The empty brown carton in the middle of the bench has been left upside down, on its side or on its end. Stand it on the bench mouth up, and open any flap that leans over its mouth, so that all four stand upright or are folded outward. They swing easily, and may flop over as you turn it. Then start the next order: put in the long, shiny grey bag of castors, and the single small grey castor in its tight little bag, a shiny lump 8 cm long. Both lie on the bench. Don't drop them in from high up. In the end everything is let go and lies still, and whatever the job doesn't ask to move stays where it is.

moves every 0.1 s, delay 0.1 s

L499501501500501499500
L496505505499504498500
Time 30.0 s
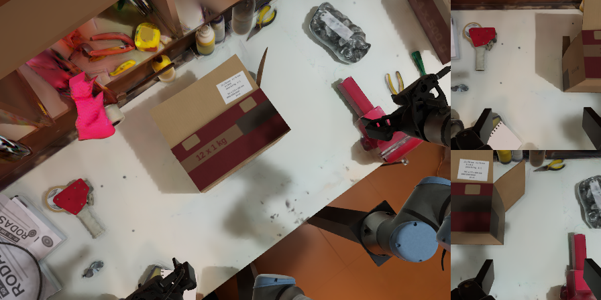C583 R589710300471588538580501560087 L462709205471588538580500560087

L491510511498509495500
L486516517497514492500
L482522522496518489500
L480530528496521487500
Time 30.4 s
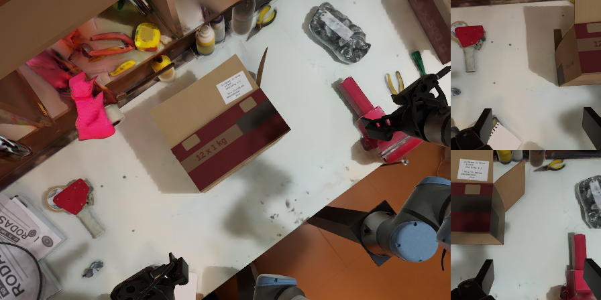C583 R589710300471588538580501560087 L458713209482591539586496550087

L479538533496524486500
L480545538498527484500
L482553542499529483500
L485560545500530481500
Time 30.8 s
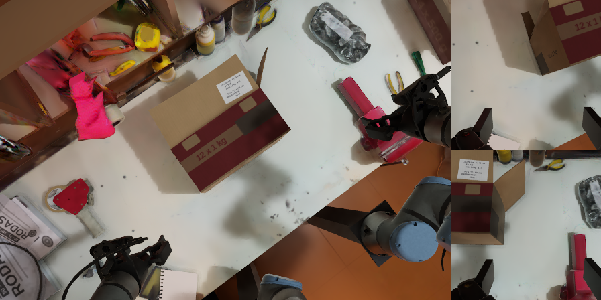C583 R589710300471588538580501560087 L451727221511593536596480522087

L489567547500531480500
L495573547502531479500
L501578547503529479500
L508582545504527479500
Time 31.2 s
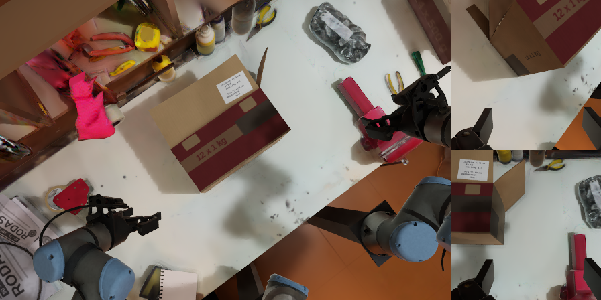C583 R589710300471588538580501560087 L447748235542587527591459490087

L514582541505525479500
L519581536505523480500
L522577531505520481500
L524570526505517483500
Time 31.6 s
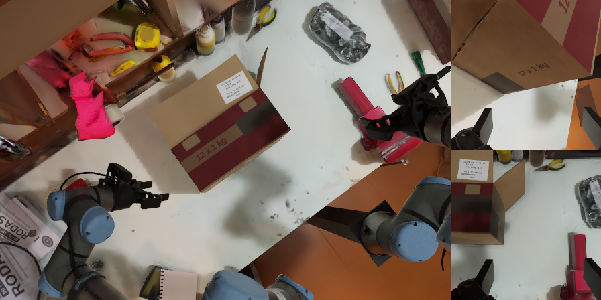C583 R589710300471588538580501560087 L452782252572568511566438457087

L525562520505514484500
L523551515504511487500
L518539511503508490500
L511523507502504494500
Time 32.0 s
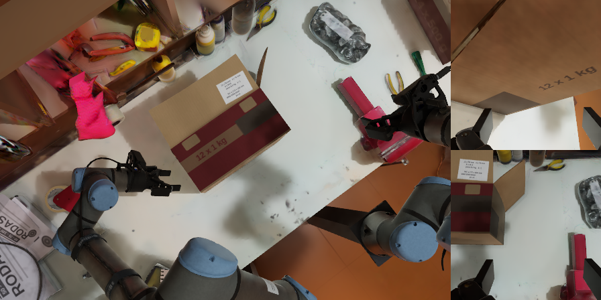C583 R589710300471588538580501560087 L461803259585553501545430444087

L505510503501502497500
L501502501
hold
hold
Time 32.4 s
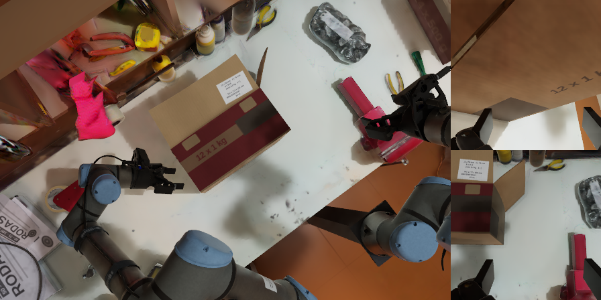C583 R589710300471588538580501560087 L463807260587550500540429442087

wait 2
R498502500499501500500
R493506502495503500500
R486513504490506499500
R478521507485510499500
R472529508481515498500
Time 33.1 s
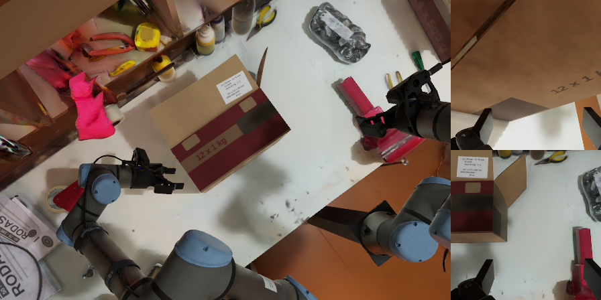C583 R586713301473591532583505556087 L463807260587550499540429442087

R467536510477519497500
R464543512473522496500
R463550513471526494500
R462557515469529492500
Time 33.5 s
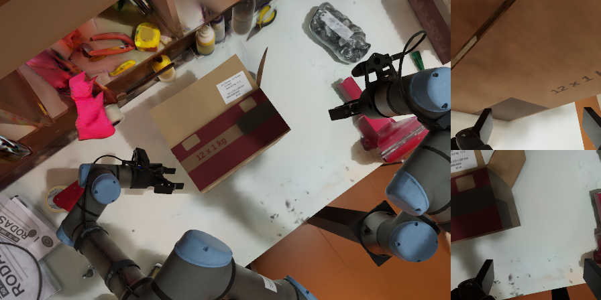C583 R574727304482598509594514531087 L463807260587550499540429442087

R462562515468532490500
R463567516467534489500
R466571516467536486500
R469573516467536484500
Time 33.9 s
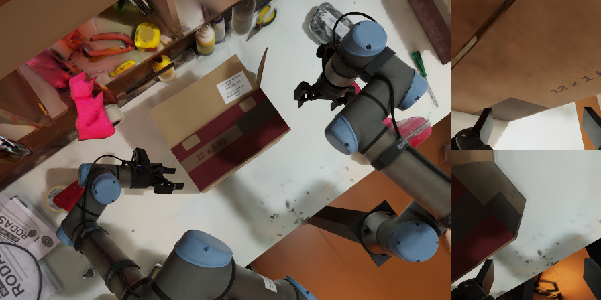C583 R562747309490597478599508492087 L463807260587550499540429442087

R473575516468536482500
R477575515469535481500
R481574514471533480500
R484570512473530480500
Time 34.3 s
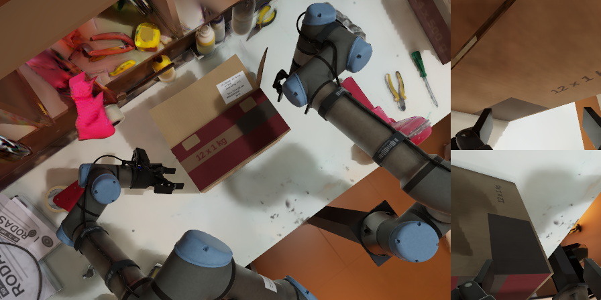C583 R551777315492580441581470449087 L463807260587550499540429442087

R488564509476526481500
R491557508479522483500
R494547506483518486500
R496536505488514489500
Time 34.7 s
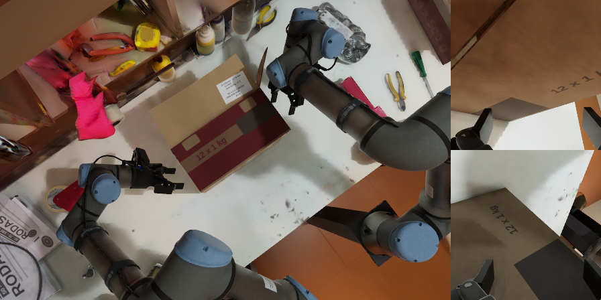C583 R546799318487562423552438441087 L463807260587550499540429442087

R498522503493509493500
R499510501497504497500
R499503501
hold
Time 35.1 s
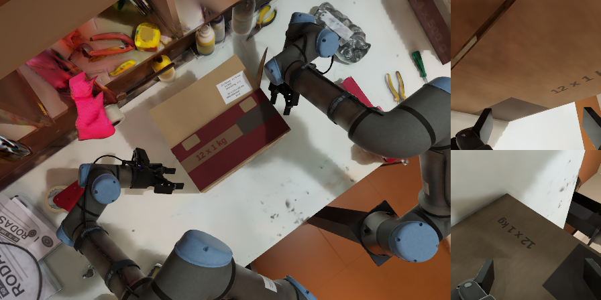C583 R546807319483556419540429442087 L463807260587550499540429442087

hold
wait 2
R499502500500500500460 L502503500500500500460
R498504499500500500460 L503505501500500500460
R498504499500500500460 L503505501500500500460
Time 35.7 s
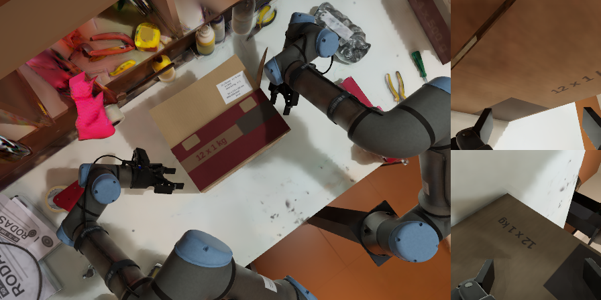C583 R545807319483556419540429442079 L463808260587550499540429442079

R497505497500500500460 L502504502500499500460
R497505497500500500460 L503504502500499500460
R497505497500500500460 L503504502500500500460
R498504498500500500466 L503504502500500500467
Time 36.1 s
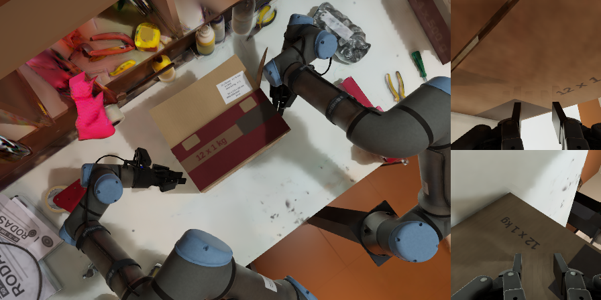C583 R544809318483557419541429442026 L464809261587550500541429442024

R498504497499500500482 L502504501500500500483
R498504497499500500492 L502504501500500500492
R498504498 L502503501
R498502499 L503502502
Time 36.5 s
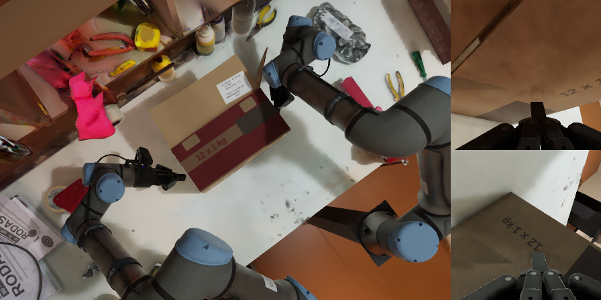C583 R544810318483556419541429443000 L464810261587550500540429442000

R498501498 L502501502
R497500498 L503500502
R497500498 L502500502
R497500498 L503500502
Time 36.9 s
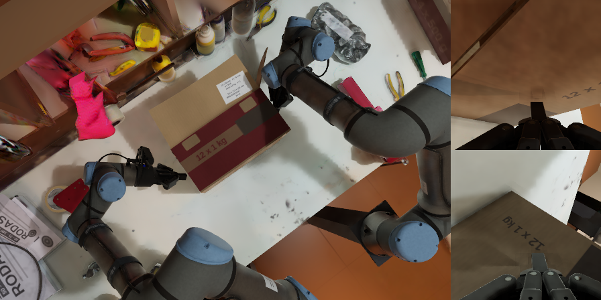C583 R543811317483556419541429443000 L465811262587550499540429442000

R498500498 L502500502
R498500498 L502500501
R498500497 L502500501
R497500497 L503500502
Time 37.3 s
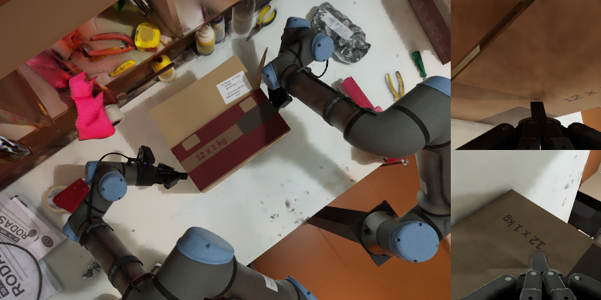C583 R542811317483556419541429443000 L466811263587550499540429442000

R497499497 L503499502
R497499498 L502499502
R498499498 L502499502
R499499499 L501499502
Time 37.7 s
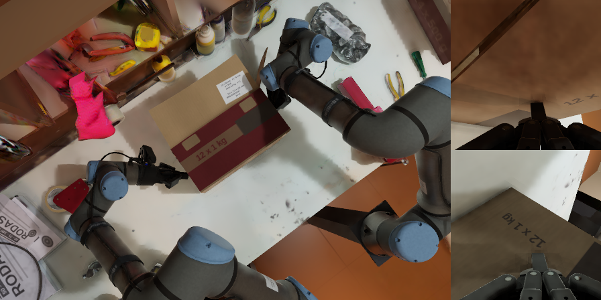C583 R541811316483556419541429443000 L467811263587550499540429442000

hold
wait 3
R499499499 L501499500
R498499499 L501499501
hold
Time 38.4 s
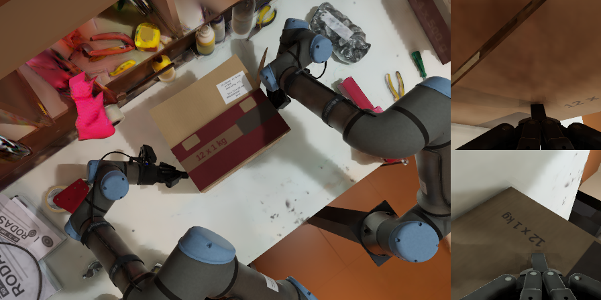C583 R541811316483556419541429443000 L467811263587550500540429442000

hold
hold
hold
R499500500 L502500500
R499500499 L502500501
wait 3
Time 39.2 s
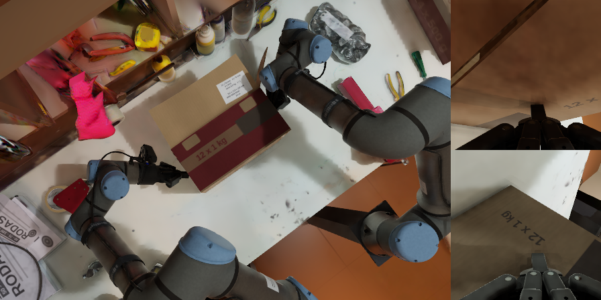C583 R541811315483556419541429442000 L468811264587550500540429442000

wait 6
R499499499
R499493499 L502493501
R499486499 L502486501
R499481498504500503500 L502481499504500503500
R499481496508500506500 L502481498508500506500
R499484494512500508500 L502484497511500508500
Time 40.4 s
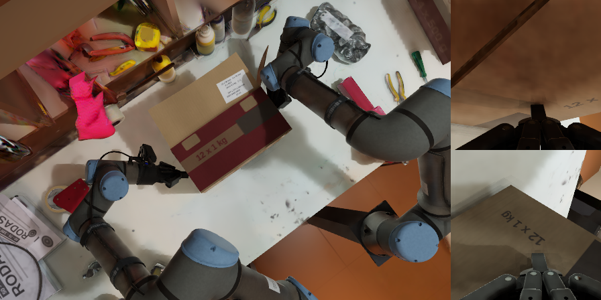C583 R541806315482558420542431441000 L468807263586552501542432440000

R499487494512500508500 L501486497512499508500
R499491494513500509500 L502491496513499509500
R500494493514499510500 L502493496515500509500
R500498492515499511500 L502497495516500510500
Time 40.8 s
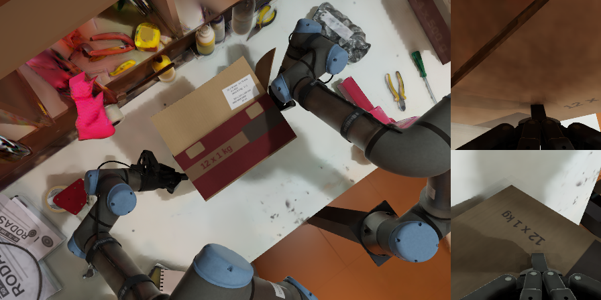C583 R541802314475568431548447431000 L468802262579560510549447431000

R500499492516500511500 L502498495517500511500
R500500492517500512500 L503500494517500512500
R500500492518500512500 L502500495518500512500
R500502492518499513500 L502501494518500512500
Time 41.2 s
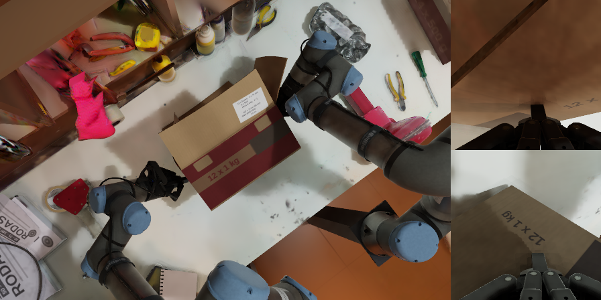C583 R542801311465576446555470422000 L468802260570568523555470422000

R500503492517500513500 L502501494518500512500
R500505492517500513500 L503503494518500512500
R500505492517500512500 L502505495518500512500
R500507492518500512500 L502508494519500512500
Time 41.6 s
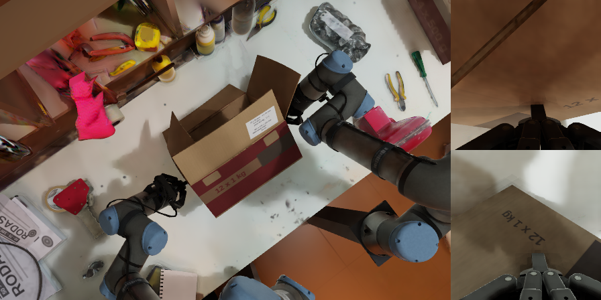C583 R542803309452580464557497418000 L469803257559571539557497418000

R500509491518500512500 L502509494518500512500
R500512491518500513500 L503511494518500512500
R500514491517499513500 L503512494518500512500
R500510494510499508500 L502508496512500508500
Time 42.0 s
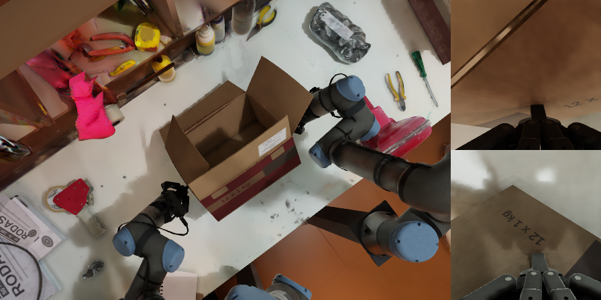C583 R542806307439577482555526421000 L469807255547569555556524421000

R500511494509499507500 L502509497511500507500
R500512494511500507500 L502510497511500507500
R501512494511500507500 L503511496511500507500
R500511494510500507500 L503511496510500506500
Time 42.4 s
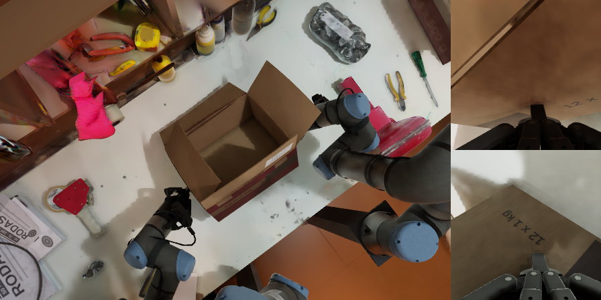C583 R543810305431572493552542426000 L469810254540565565552542426000

R500512495509499507500 L503512497510500507500
R500513494509499506500 L503511497509500506500
R500511495508499505500 L502509497508500505500
R500510495507500505500 L502509497508500504500
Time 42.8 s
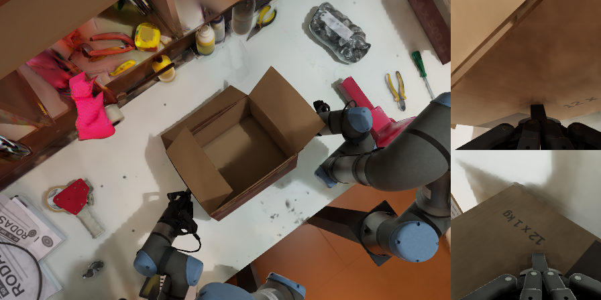C583 R543813304426567501548555432000 L469814252535560572548555431000

R500511495507500506500 L503510497508500505500
R500510495506500505500 L502509498507500504500
R500510495505499504500 L502508498506501504500
R500509496505499503500 L502508498506501503500
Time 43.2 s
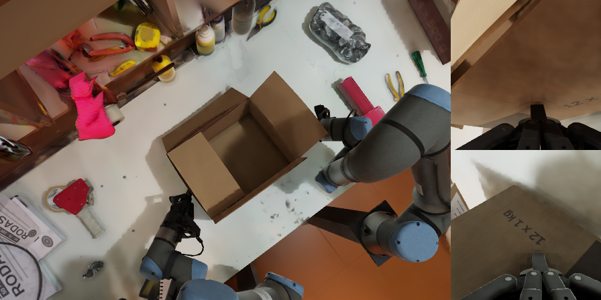C583 R543817303421561508544564437000 L469817251531555577544564437000

R500507497503499502500 L503506499504500502500
R499506497503500502500 L502506499503500501500
R500506497 L502506499
R499507497502500501500 L502506499502500501500
